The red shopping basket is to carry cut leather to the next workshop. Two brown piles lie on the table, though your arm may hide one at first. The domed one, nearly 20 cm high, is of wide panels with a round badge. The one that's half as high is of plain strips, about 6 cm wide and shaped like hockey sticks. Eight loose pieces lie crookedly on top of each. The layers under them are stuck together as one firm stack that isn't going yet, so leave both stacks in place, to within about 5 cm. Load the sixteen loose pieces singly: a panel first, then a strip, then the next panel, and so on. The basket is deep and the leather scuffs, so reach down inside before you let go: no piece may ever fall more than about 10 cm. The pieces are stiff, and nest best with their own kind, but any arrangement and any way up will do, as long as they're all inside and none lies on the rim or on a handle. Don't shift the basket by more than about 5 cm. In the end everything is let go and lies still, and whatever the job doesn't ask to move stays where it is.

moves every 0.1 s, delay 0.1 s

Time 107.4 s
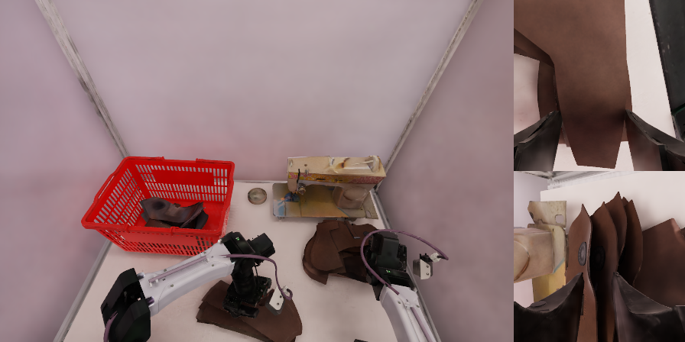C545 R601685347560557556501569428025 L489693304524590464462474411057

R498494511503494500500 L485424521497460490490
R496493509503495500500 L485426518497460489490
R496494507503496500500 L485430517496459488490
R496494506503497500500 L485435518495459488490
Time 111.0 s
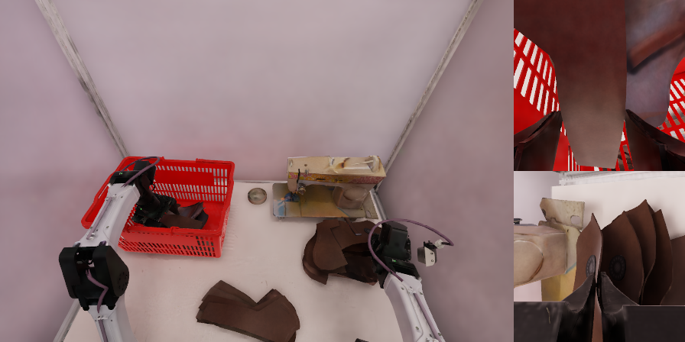C545 R604681353557556560506570429002 L421683369500598518531483594057

L494503506502497506490
L494502506502497506490
L495502506502497506490
L496502506502498505490
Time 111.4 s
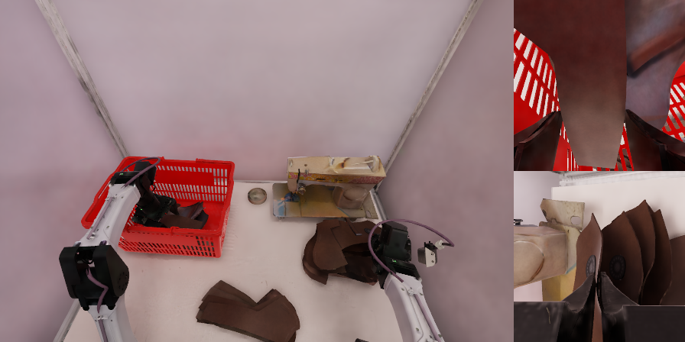C545 R604681353557556560505570429002 L420683370498598518529484594057

L497501505502499504490
L498500504
L498500502
hold
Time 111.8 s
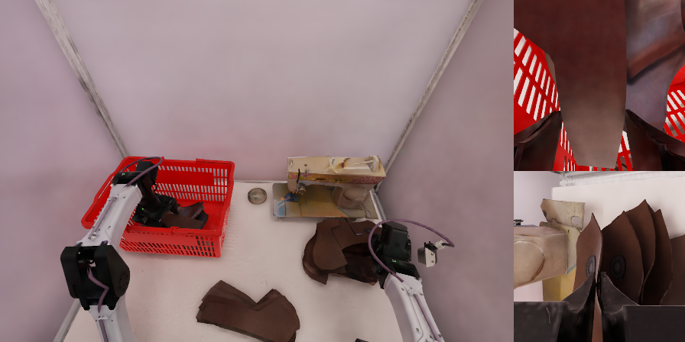C545 R604681353557556560505571429002 L420683371494598519529483594057

hold
hold
hold
L501500499500500500514
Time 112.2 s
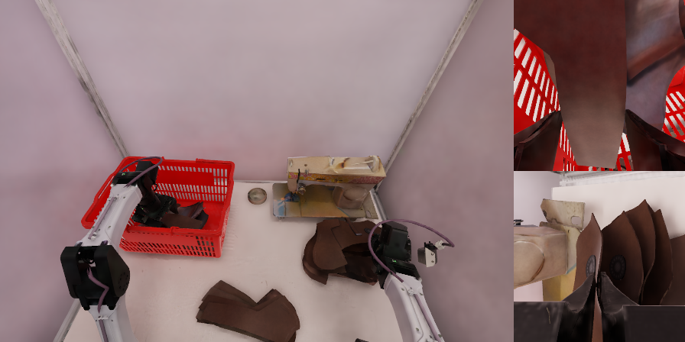C545 R604681353557556560505571429002 L420683371494598520529483594057

L501500499499500500509
L501500499499500500508
L501499500
hold
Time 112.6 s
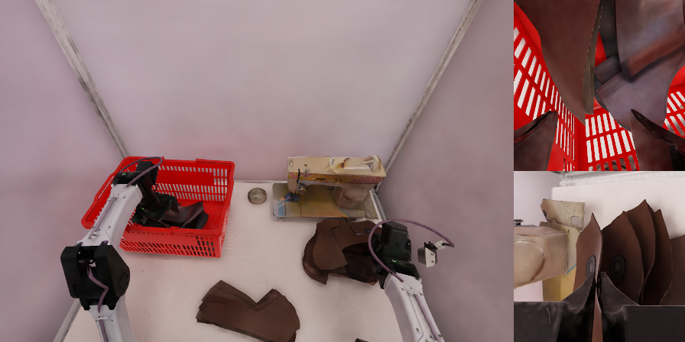C545 R604681353557556560505571429002 L420684371494598520529483594067

hold
L500497500
R486493500498498510498 L500479497
R473485499495497519498 L501462494501500501500
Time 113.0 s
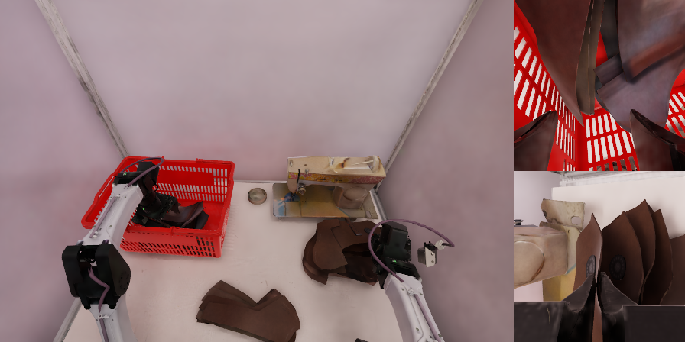C545 R604681353557556560504570429002 L420684371494598519529484594067

R459471502494495526498 L514448502509501503500
R449467504492492530498 L527443507514503506500
R443474501489490532498 L545444504519505507500
R440480498487489533498 L555438501523505508500
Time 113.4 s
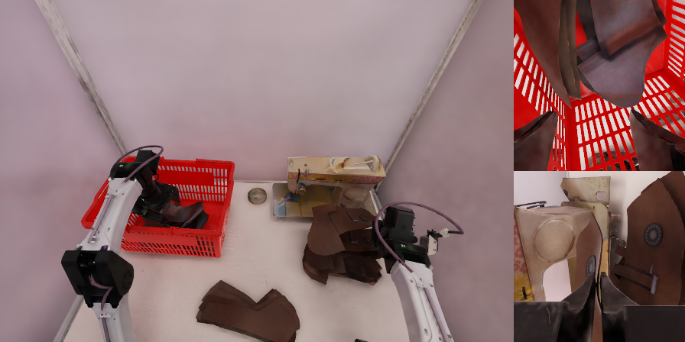C545 R594664358541565564493572431002 L428669374491595530534474591067

R438487496486488533498 L558436491526505508500
R436489495485488533498 L558429487530504508500
R436493495485488533498 L556427482533503507473
R436493495485488533498 L555432478533502506473
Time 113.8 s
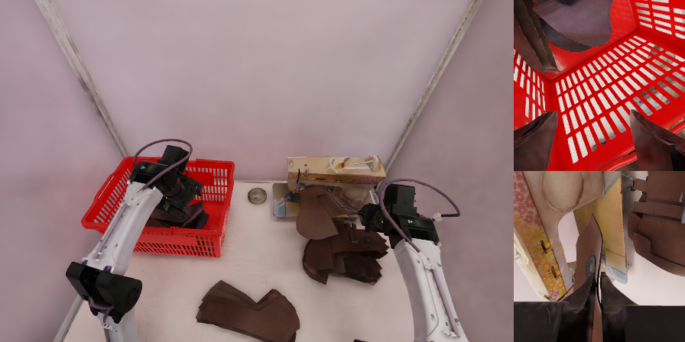C545 R580655361519575563484566426002 L448656370489587547545462581063

R436493495485488533498 L554440476532502505481
R436492496485488533498 L554444477532502504500
R435490498485488533498 L553445476533502503500
R435489498485488533498 L553444474534502502500
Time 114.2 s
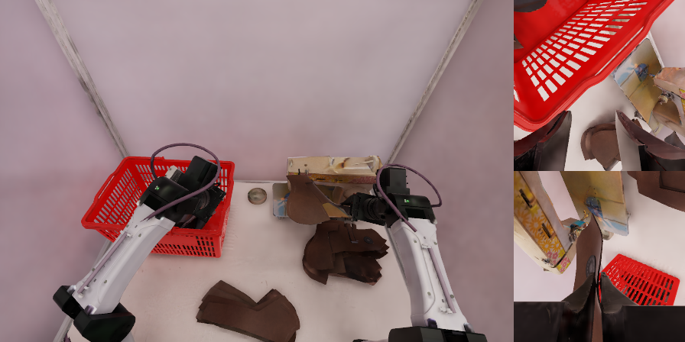C545 R565650364492582557476554419002 L470641359491571570555445563040

R435488500486488532498 L552443471535501500500
R436486502486488532498 L552441470536501499500
R437486509489487530498 L551441468535500497500
R438485515491487529498 L551441467535499496500
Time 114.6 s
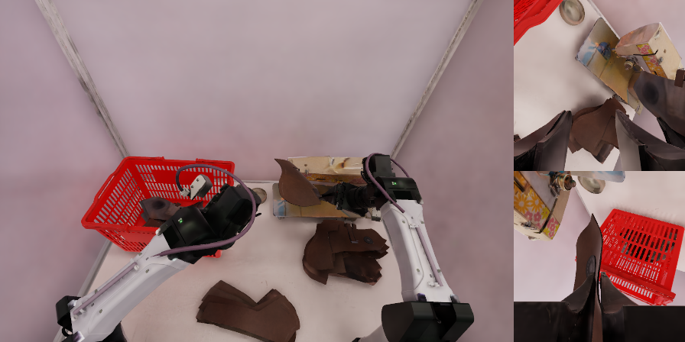C545 R548645368466581549473541413002 L492629347499548588563432538040

R436491522498484525498 L553444468532500496500
R434495527505481521498 L556451469529500496500
R438503524508481516498 L545469488521499498500
R445508519509482512498 L534484505514498499500
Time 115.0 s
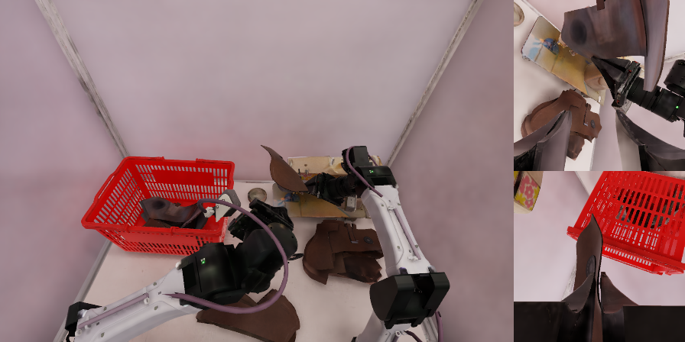C545 R531645376446573542478536409002 L512615333508521597561422512040

R460508511507486509498 L513492520508496500500
R471510504504489507498 L497494527504495500500
R482509500501492506498 L491493522503495499500
R488508498499494505498 L492493515502497499500
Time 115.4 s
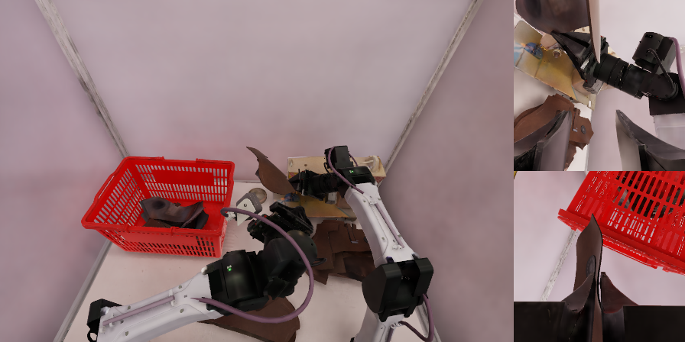C545 R521646381439567542485543411002 L518615335506514599562422508040

R491507497498494505498 L497493507
R492508496497494504498 L498494505
R492508495496494504498 L498494505
R492508495496495504498 L498494505
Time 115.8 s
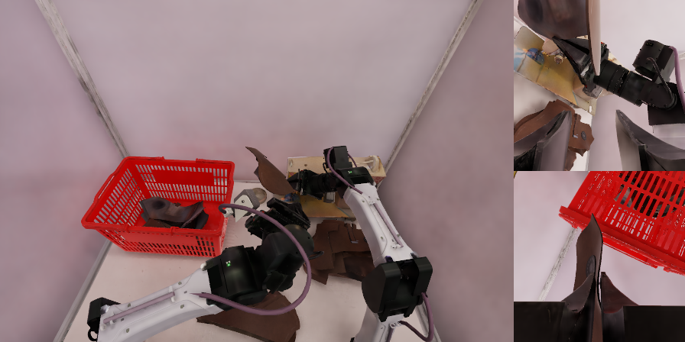C545 R520646381438566543485544411002 L517615337505514599562422508040

R493507495497495503498 L498495505
R495504494498496502498 L498496504
R497502496499497501498 L499497502
R498501497
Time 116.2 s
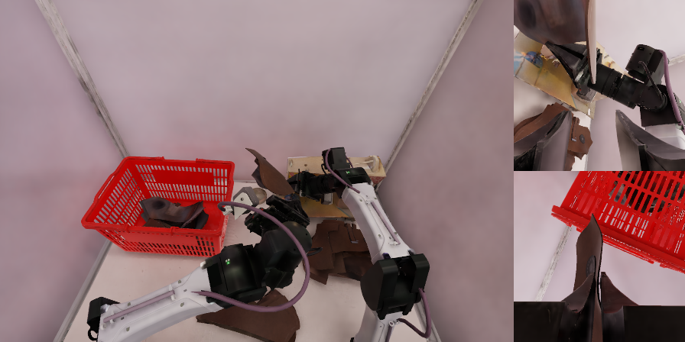C545 R518648381434564539488541410002 L517613338504513599561421507040

R499502498
hold
hold
hold
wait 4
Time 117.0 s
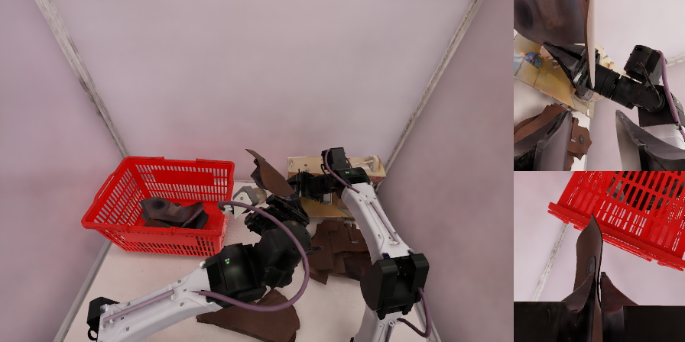C545 R518648380433564538488541410002 L517613338504513599561421507040

hold
hold
hold
hold
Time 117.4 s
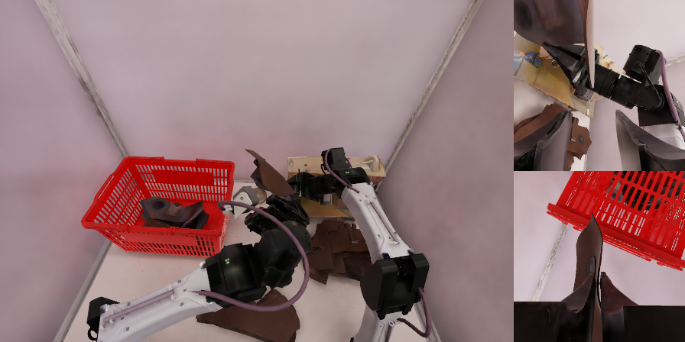C545 R518648380433565537489541409002 L517613338505513599561421507040

L499502514
L498504529500499500500
L498505538500498501500
L502506539
L507507528
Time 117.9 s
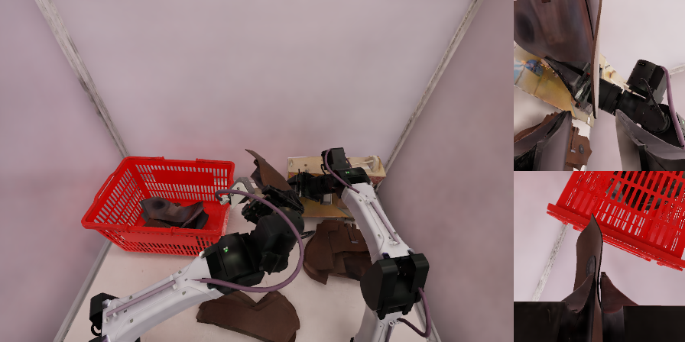C545 R518648380433565537489541409002 L514613348501513599560421510040

L508506519499502501500
L506503510
L504500505
L503503501
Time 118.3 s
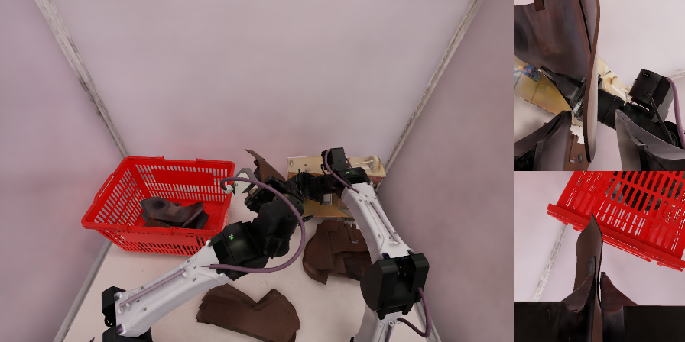C545 R518648380434565537488541409002 L516614353502513599560421509040

L502504501
L502504501
L502504501500500502490
L502504501500500502490
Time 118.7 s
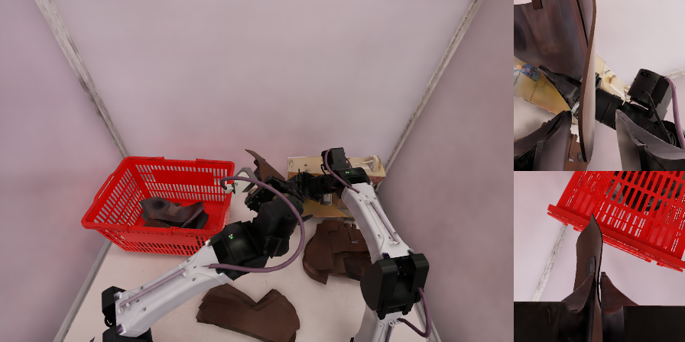C545 R518648380434565538488541409002 L516614353503513599560421509039

L501504501500500502492
L501503501
L501503501
L501502501
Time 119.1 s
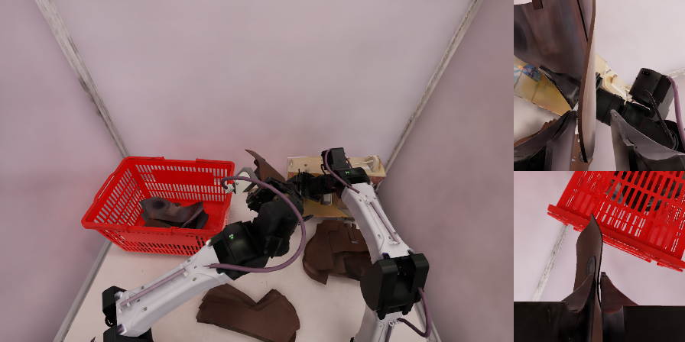C545 R518648380434565538488541409002 L516614353503514599561421509030

L501502501500499500470
L501501501500499500470
L500500500500499499481
R500498501 L498501500
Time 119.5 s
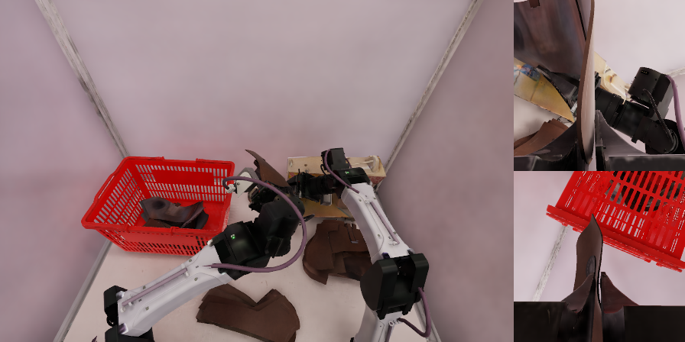C545 R518649380434565537489540409002 L517615353503513599561421509002

R500498501 L498501500
R500498501 L498501500
R500498501 L498501500
R500498501 L498501500
R500498501 L498500500
R500498501 L498500500
R500498501 L498500500
R500498501 L498500500
R500497501 L498500500
R501498501
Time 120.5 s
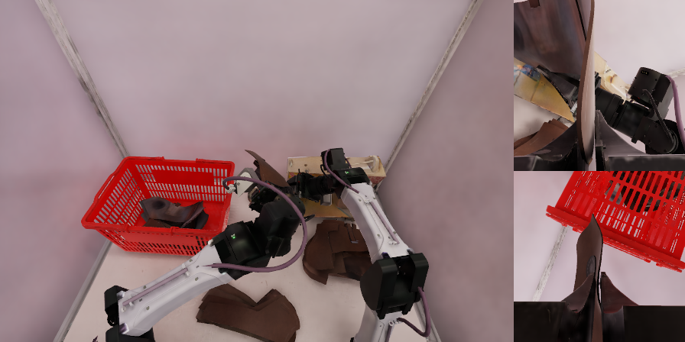C545 R518649380434565537489540409002 L517615353503514599561421509002

R501497501
R501497501
R500497501
R500497501
R500497501
R500497500
R500498500
R500498500
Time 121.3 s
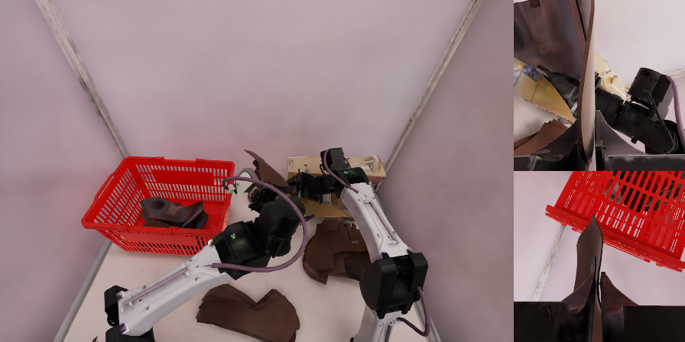C545 R518649380434565537489540409002 L517615353502514599561421509002

R500498500
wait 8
R500498500501500501518
R500498500501500501518
R500498500501500501516
L503498499
R500501497 L505497499501503498498
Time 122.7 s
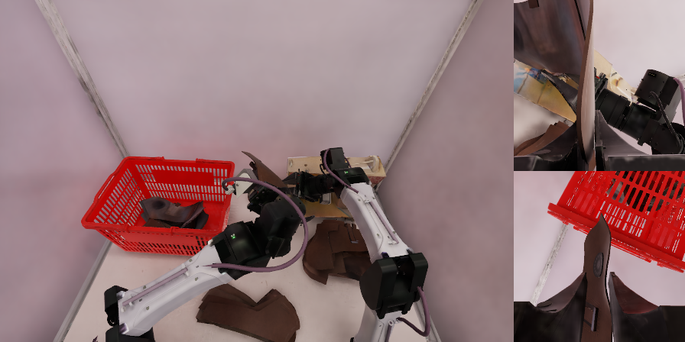C545 R517648381434564538489542410019 L515616353500514599562423511002

R501501497 L505497499501503498498
R500501497 L505497500501503498498
R507495491498499500500 L505497499501503498498
R514489485497499500500 L504497499501502498498
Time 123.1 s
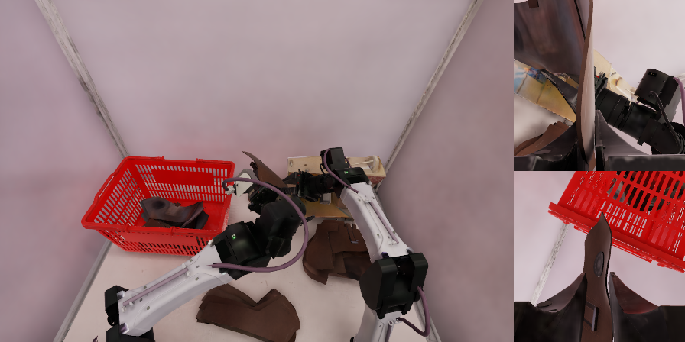C545 R517648381433564538489542410019 L516616353500514599562422511002

R524487480496500498500 L502498499500503503498
R531486477497501495500 L500499498499504509498
R544487474501506487500 L488488500500508520498
R555491472504511481500 L475477503500510529498
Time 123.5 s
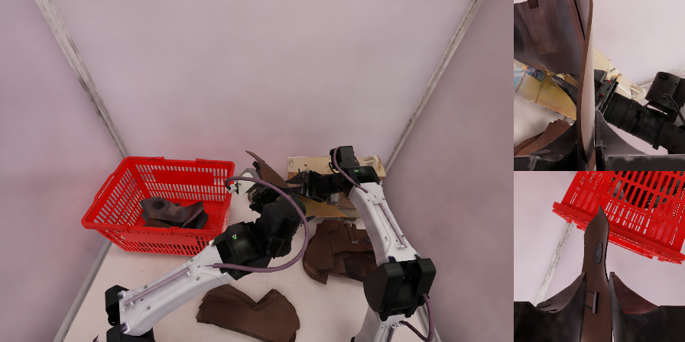C545 R524644378435565539486540409019 L517616353503514599565425509002

R560504472504515474500 L458473507499511535498
R561518474503518471500 L445473508497510538498
R557536477499520468500 L436492507492510540498
R557546481498521467500 L431505504488510541498
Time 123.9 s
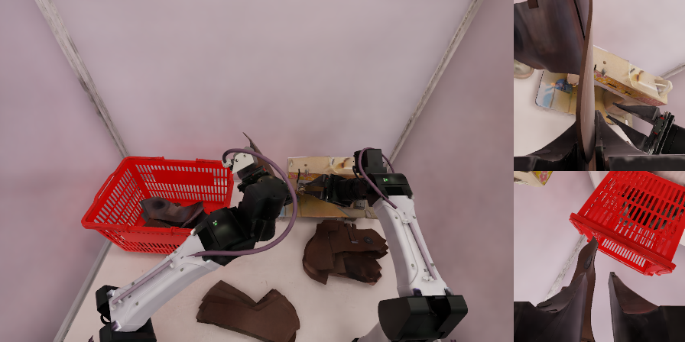C545 R541640367457573553481550416019 L505610358507517598587451502002

R558547484498522466506 L429520503483509540498
R559543486501522466506 L427527502480508538498
R558538487503521466505 L430534501477508534498
R558536488503521466500 L431542501474507532498
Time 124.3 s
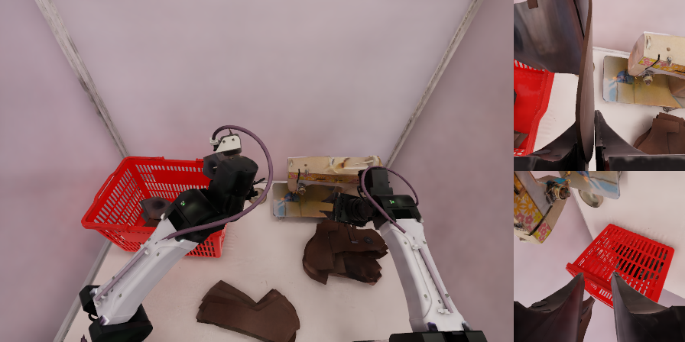C545 R555652360488581557479554419024 L485618363502535594599486503002

R557534488503521466500 L434549501472507531498
R556533489503521466500 L437552502471506529498
R556534488503522466500 L441560506470506529498
R556532487503523466500 L444566509468506529498
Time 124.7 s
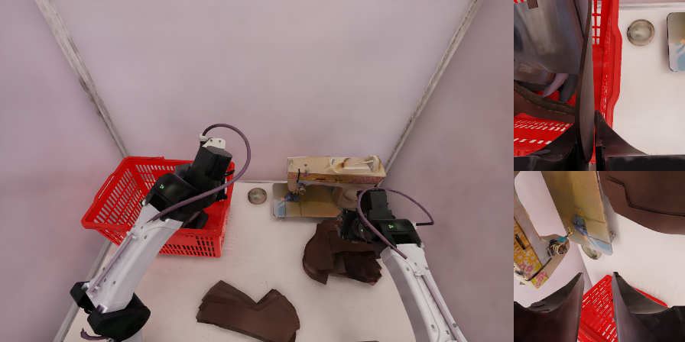C545 R567663353519579558481561423025 L464631367492557582599514500002

R556530487504524466500 L446571512467506528498
R556527486505524466500 L446574514466506528498
R553527486504523468500 L451575516468506526498
R549526485504522470500 L455573518470506523498
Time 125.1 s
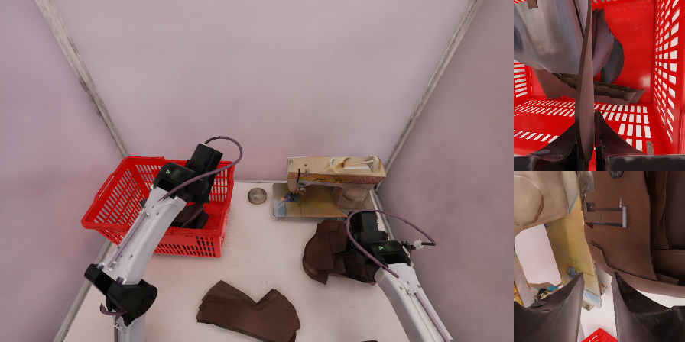C545 R579674348549569554485567428025 L448652373477575562592537489002

R542522488503519473500 L464565516474506519498
R537520488503517475500 L471557515478506516498
R532515490502515478500 L478547512482505513498
R528513491501513480500 L482539510485505511498
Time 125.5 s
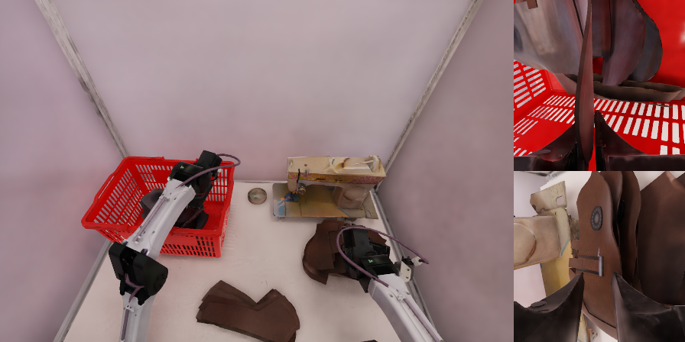C545 R587681344565559548488570430025 L439670379468582547585547475002

R523510492500511483500 L486529507489503508498
R519511492498509485500 L488520506493502506498
R514510492497507488500 L491508504497500504498
R512508493496505490500 L493500502499499503498
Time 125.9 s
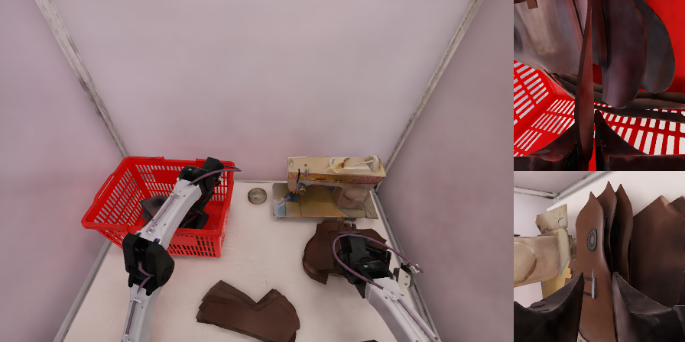C545 R591684343573551545490574433025 L437681382464585538580549465002

R510505493495505491500 L494499501500498503498
R509505493495504491500 L495498501500498502498
R509505493495504491500 L494498500500498502498
R509505493494504491500 L494498500500498502498
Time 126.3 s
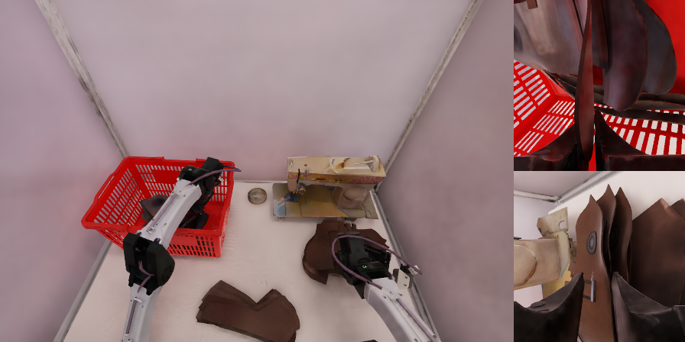C545 R592685343574550545490574434025 L436681382464585538579549464002

R509505493495504492500 L494499499500498503498
R507503494496503494500 L495499499499498503498
R506501494497502496500 L496499498
R503500496498501498500 L497499498
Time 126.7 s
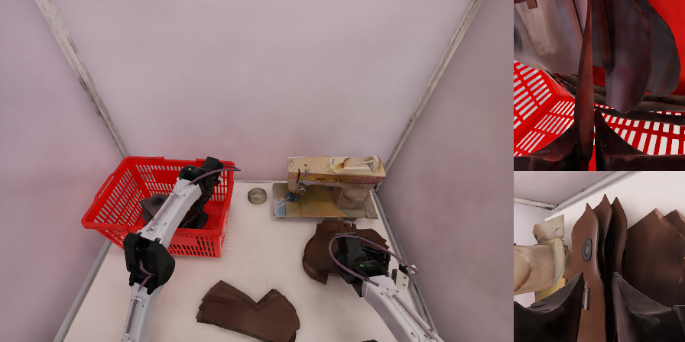C545 R593686342578547541492573432025 L436681383463585538579550465002

R502501497 L497500496
R501502498 L498499497
R500502499
hold
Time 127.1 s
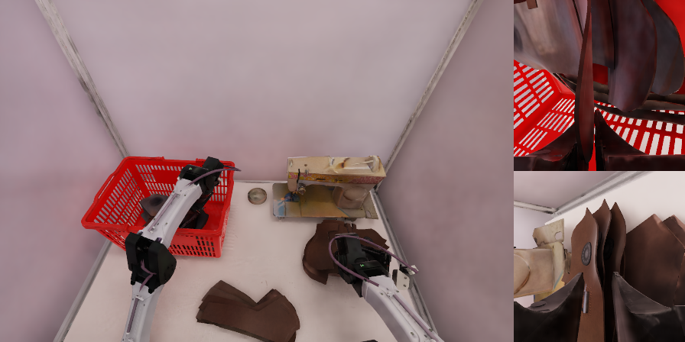C545 R594685342579546540493572431025 L435681382461584537578551465002

hold
hold
hold
L500500500501500499518
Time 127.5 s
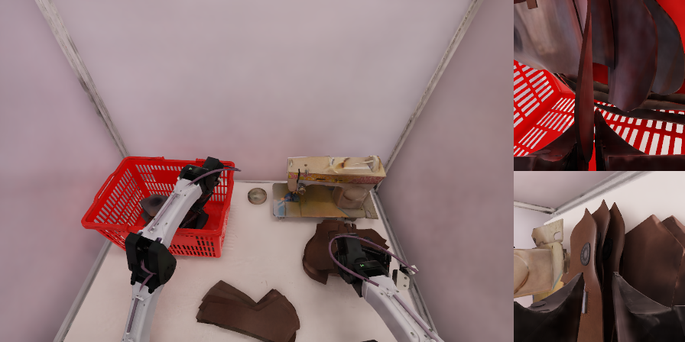C545 R594686342579546540493572431025 L435681382461584537579551465002

L500500500501500499518
L500499500501500499516
L502494502503500498500
L502493503503500498500
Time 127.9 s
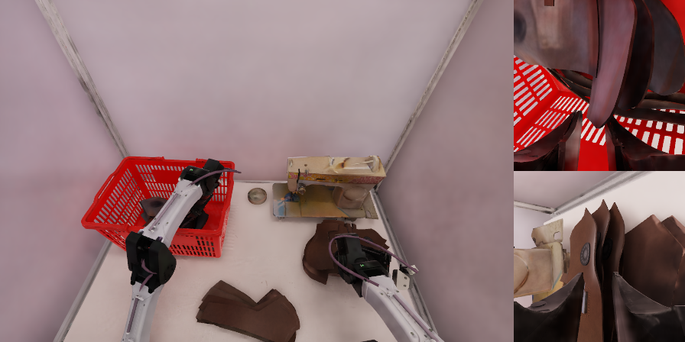C545 R594686342579546540493572431025 L434683381460585535578551464019

L502493502503500498500
L502493502
L507480495504500498500
L512468488505500498500
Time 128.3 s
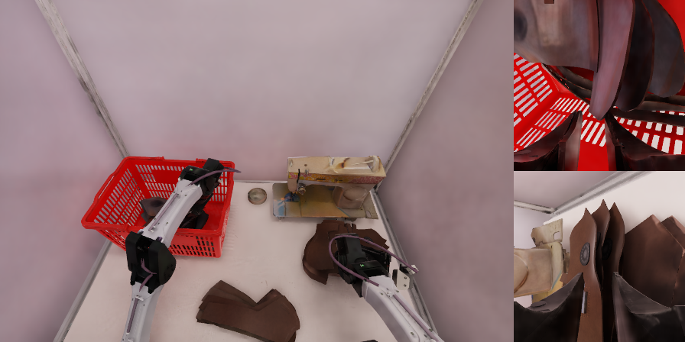C545 R594686342579546540493572431025 L435682382461585536579551466019

L518454479506504497500
L523445472507508496500
L530438459505517496500
L534436452503523496500
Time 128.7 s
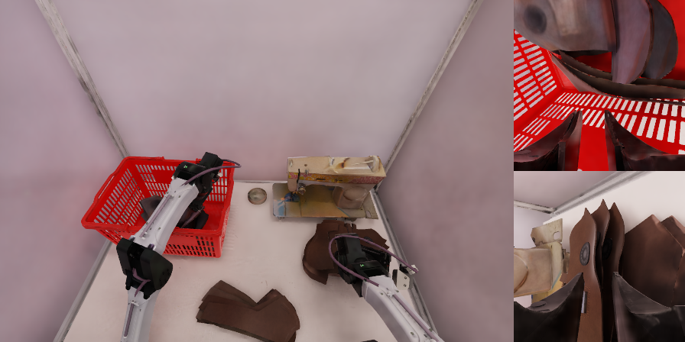C545 R594686342579546540493572430025 L439665377467581548580551469019

L538444443499531497500
L542454439495536498500
L548475432490539500540
L552490428486541501540
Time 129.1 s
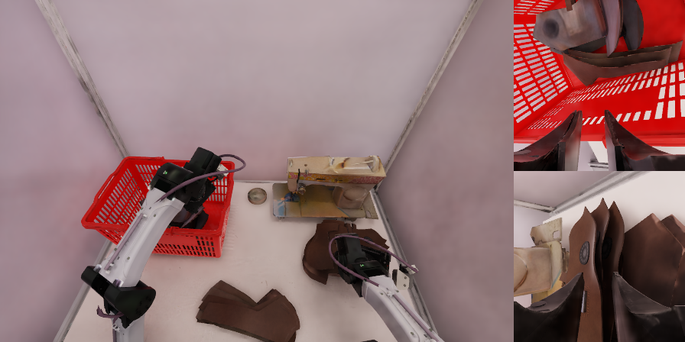C545 R594686342579547540493571430025 L450643360487578561572550452030

L555514425480540504540
L556529426477540506521
L556546428475538508516
L556555431473538509506
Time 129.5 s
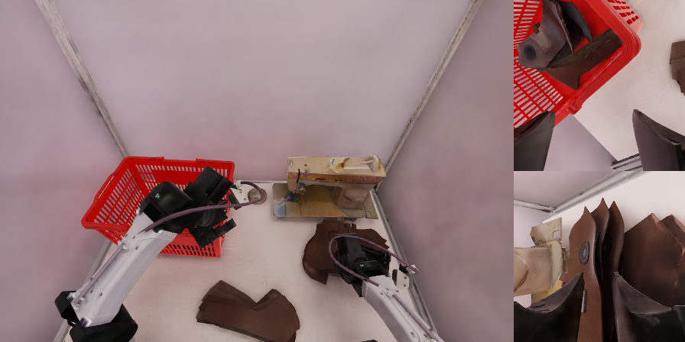C545 R594686342579547540493571430025 L463643340505584554551544426075

L555561434473536510500
L555563437474535509500
L553567439474534509500
L554571441475533509500
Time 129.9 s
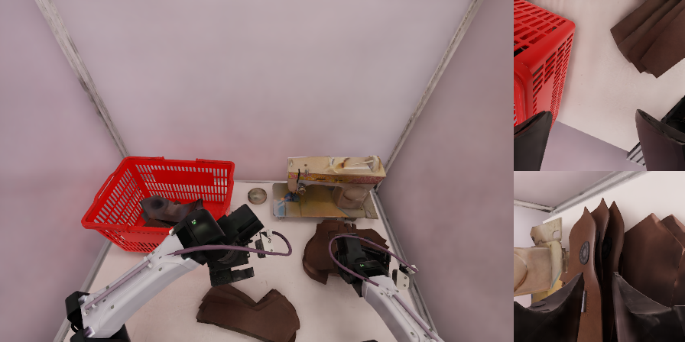C545 R594686342579547540493571430025 L478658320511594531519529406078

L555576445476532508500
L555583447477531509500
L543582456480525509500
L532577463484520508500
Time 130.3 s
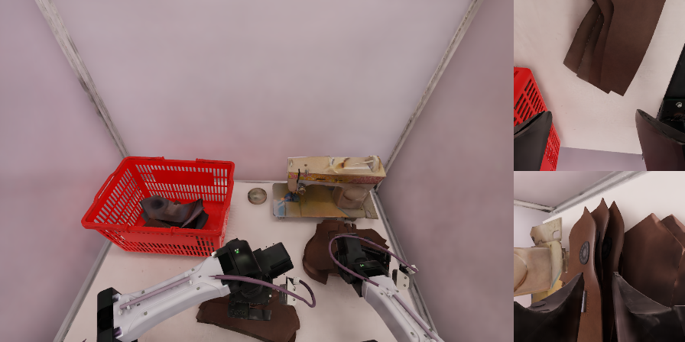C545 R594686342579547540493571430025 L493679303508599508486509401078

L515562474488513506500
L505549481491509506500
L502534487492506505500
L503524489493505504500
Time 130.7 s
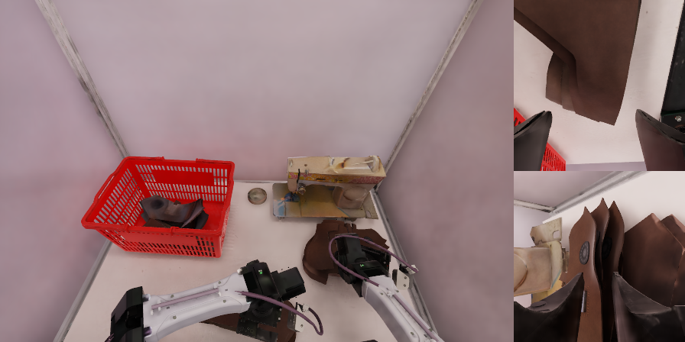C545 R594686342579547540493571430025 L495690299505600502479503402078

L503520490493505504500
L501519489493505505500
L499519488493505506500
L498519488493504506500
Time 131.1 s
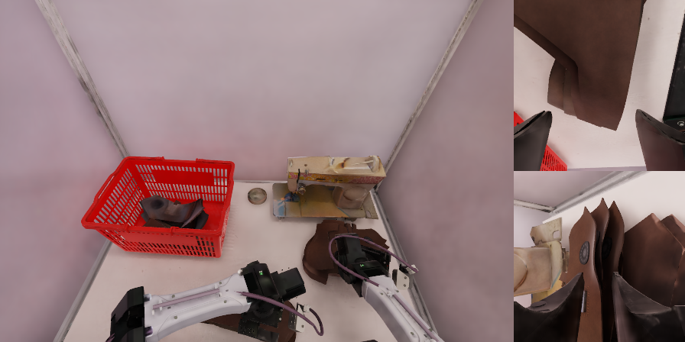C545 R594686342579547540493571430025 L496692299507600502478503403078

L497518490494503506500
L497512492495502504500
L499505494498502502500
L499499497
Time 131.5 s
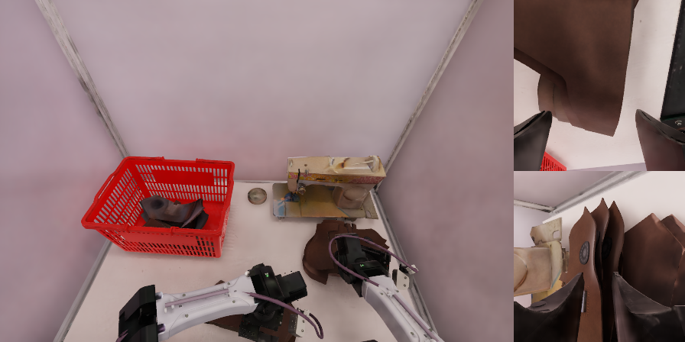C545 R594686342579547540493571430025 L496696297502600497476497403078

L499498498
L498498500
L498498501
L498498501
L499498501
L499498501
L499498501
L500498501
L500498501
L500498501
L500498501
L500498501
L500498501
L500498501
L500498501
L502502502501500497500
L505506503501501495500
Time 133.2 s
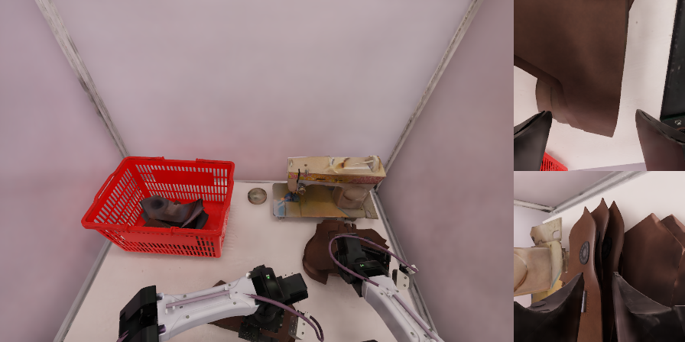C545 R594686342579547540493571430025 L496697297501600497475497403078

L502508502501501495500
L502508502501501495500
L502507501501501495500
L503506502500501496500
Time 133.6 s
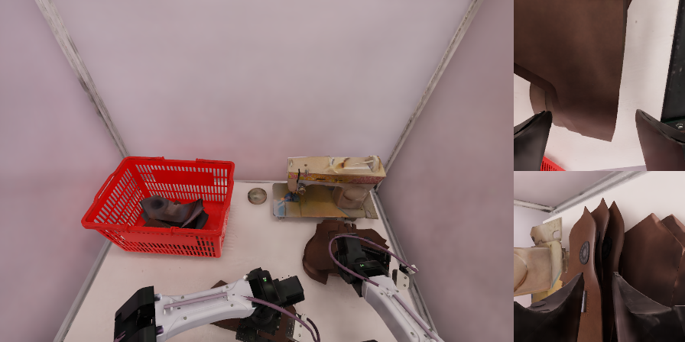C545 R594686342579547540493571430025 L494699296502600497475498403078

L505505502500501496500
L506504502500501496500
L505505502500501497500
L504504502
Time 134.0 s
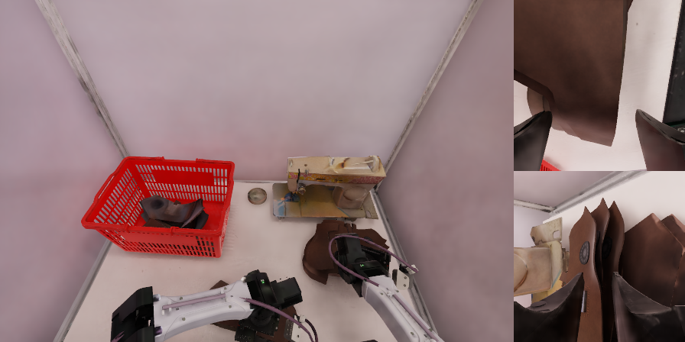C545 R594686342579547540493572430025 L494701296503600497474498403078

L504503502
L504503501
L504502501
L504500502
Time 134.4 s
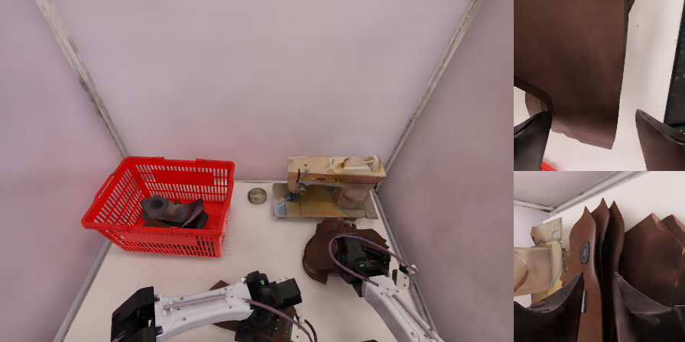C545 R594686342579547540493572430025 L494702296503600497474498403078

L504500502
L504500502
L503500501
L503500501
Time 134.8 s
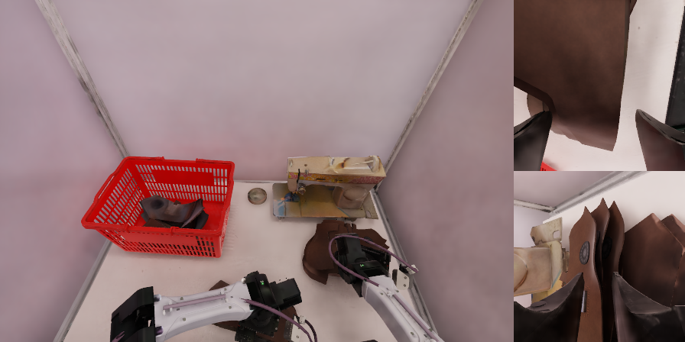C545 R594686342579547540493572430025 L494702296505600498474499404078

hold
hold
hold
hold
